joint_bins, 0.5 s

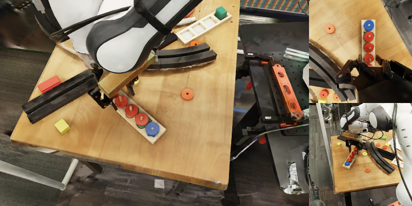R joints 6 38 -1 -98 13 126 41, 617 96 32, -20 16 -97, 69 72 -2, 57. Camera 525 410 634, 1 -45 -89, -100 -1 0

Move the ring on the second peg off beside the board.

128 128 128 127 128 129 128 178
